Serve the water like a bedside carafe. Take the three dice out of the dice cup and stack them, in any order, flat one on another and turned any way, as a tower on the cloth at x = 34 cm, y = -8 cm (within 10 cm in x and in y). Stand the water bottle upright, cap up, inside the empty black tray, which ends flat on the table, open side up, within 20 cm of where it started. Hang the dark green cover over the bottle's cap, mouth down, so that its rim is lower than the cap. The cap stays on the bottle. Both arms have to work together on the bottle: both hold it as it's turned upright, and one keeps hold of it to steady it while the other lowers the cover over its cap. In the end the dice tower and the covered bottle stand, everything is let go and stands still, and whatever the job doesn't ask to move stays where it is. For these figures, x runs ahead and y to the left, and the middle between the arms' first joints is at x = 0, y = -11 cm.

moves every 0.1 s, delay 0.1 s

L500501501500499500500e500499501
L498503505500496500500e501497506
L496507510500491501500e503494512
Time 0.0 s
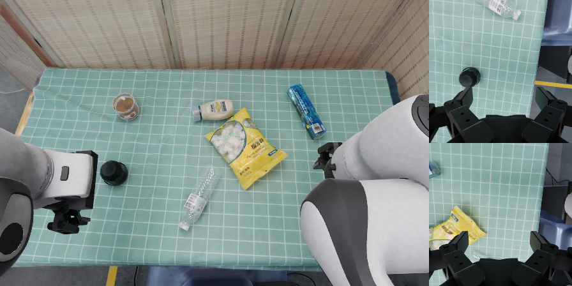C568 R559641280499600501502501400085e564557161 L435640275501600501507501400085e439557156

L494512516500484501500e504490521
L491519523499478502500e506486532
L488526529498474502500e507483544
L486533534497470502500e508480554
L484537538497467503500e507480563
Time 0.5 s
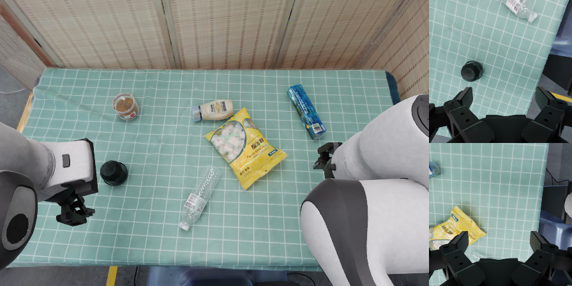C568 R559641280499600501502501400085e564557161 L433643280501600504529503404085e440555161

L484541541497464503500e506481569
L483545541497462503500e504484573
L483548541497461502500e501488575
L482551539497461502500e499492576
L482553538498461502500e496496576
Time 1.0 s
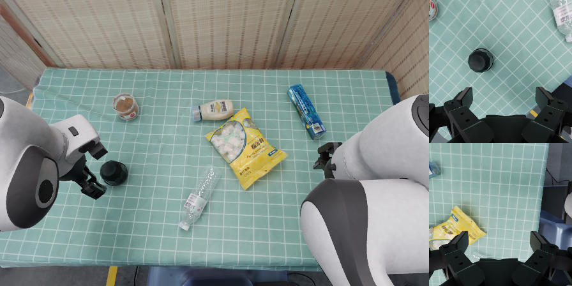C568 R559641280499600501502501400085e564557161 L427657293499600503569503428085e440549181

L483555535498461501500e493500574
L484555532498462501500e491504571
L486555529498464500500e489507567
L487552526499466500500e488510562
L489549523499470500500e487512556
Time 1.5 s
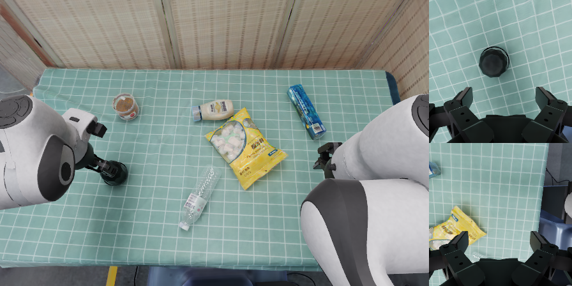C568 R559641280499600501502501400085e564557161 L421675303499600501595501470085e437549203

L491544519499473500500e488512549
L492538515499478500500e488512541
L494530513499482500500e490511533
L495522510499488500500e492508524
L497514508500493501500e494506516
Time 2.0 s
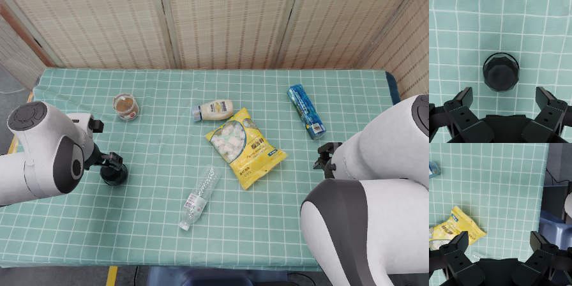C568 R559641280499600501502501400085e564557161 L418689307501600500600499501085e433552217

L498508506500496501500
L499506505
L499505504
L499505503
L499506503
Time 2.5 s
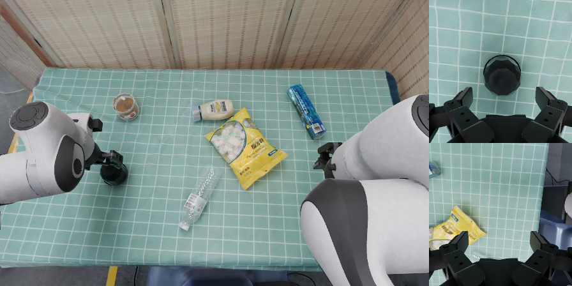C568 R559641280499600501502501400085e564557161 L418690308501600500600499505085e432553219

L500506503
L500505503
L500504502
L499502501
hold
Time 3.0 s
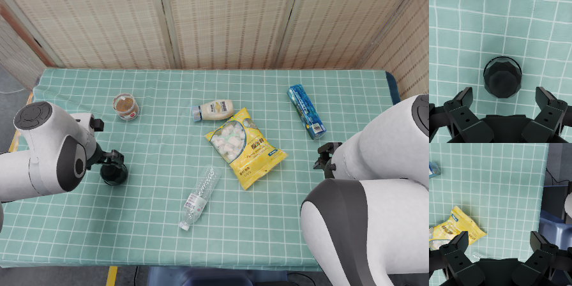C568 R559641280499600501502501400085e564557161 L418692309500600500600500506085e432554221

hold
L500498500
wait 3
L501499499
L501499499
L501499499
L500505499
L500512499
L500520499
L500528499
L500533498
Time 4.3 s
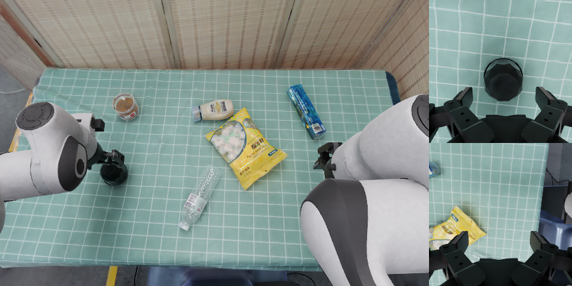C568 R559641280499600501502501400085e564557161 L417694310500600500600500505085e431555222

L500534498
L499526498
L498522499
L497518499
L496516500
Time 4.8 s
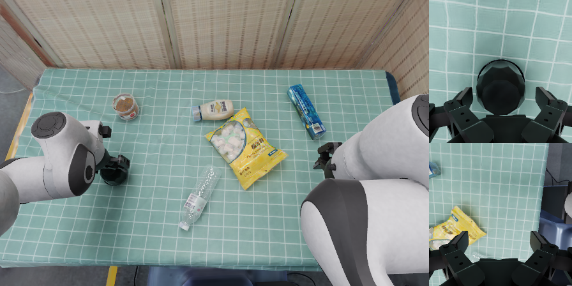C568 R559641280499600501502501400085e564557161 L418703309500600500600500505085e429558229

L496514500
L496514500
L496514501
L496514501
L496514501
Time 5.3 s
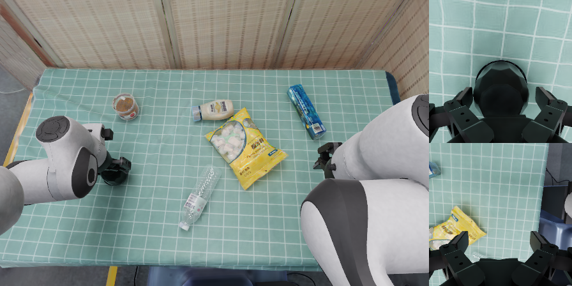C568 R559641280499600501502501400085e564557161 L418707309500600500600500505085e428559232

L496513501
L496510502
L497508502
L497505503
L497504503
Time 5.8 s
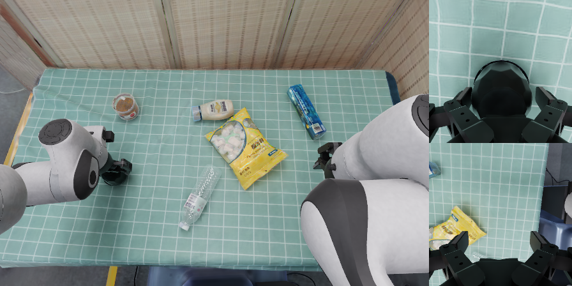C568 R559641280499600501502501400085e564557161 L418709308501600500600499505085e427561233

L497504502
L497504502
L497504502
L499504502
L500502501
hold
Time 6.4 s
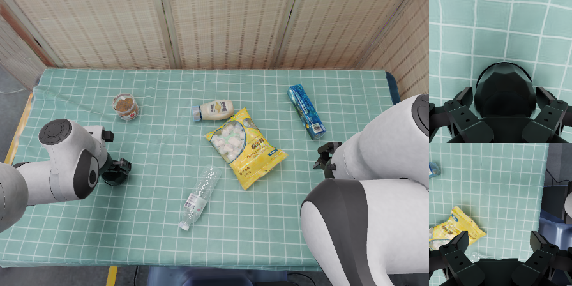C568 R559641280499600501502501400085e564557161 L417710309500600500600500506085e427561234

hold
hold
hold
L500499499500500500460
L500499499500500500460
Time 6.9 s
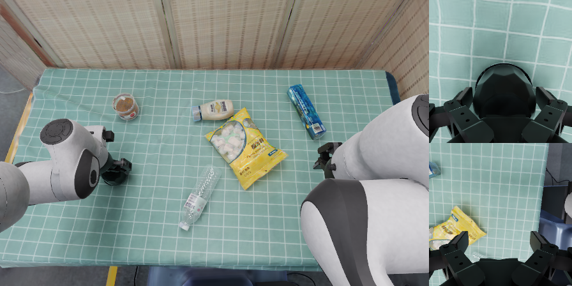C568 R559641280499600501502501400085e564557161 L417711309500600500600500506085e427561235

L500498499500500500460
L500498499500500500460
L500498499500500500460
L500498499500500500460
L500494499
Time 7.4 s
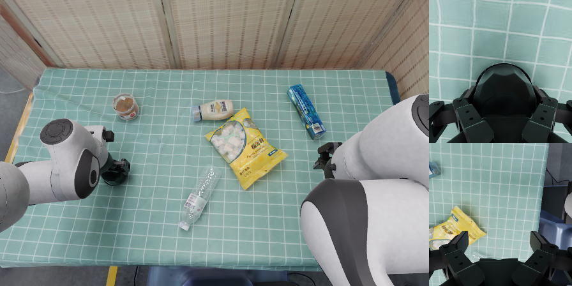C568 R559641280499600501502501400085e564557161 L417711309500600500600500506071e427561234

L500490499
L500482499
L500475499
L495463495
L491454490
L481457483499498499490
L472463475499497498490
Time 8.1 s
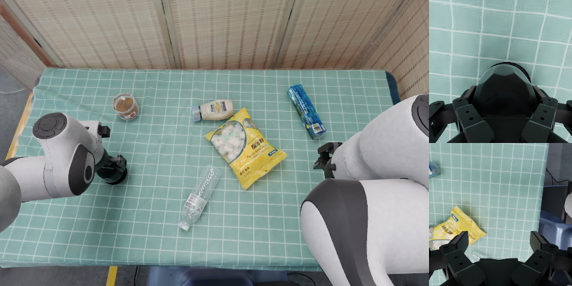C568 R559641280499600501502501400085e564557161 L415703310498600501600502506071e428559230

L465477468499496498490
L462488464499495497490
L462494463499495497490
L464496464500495497490
L465496466500495497490
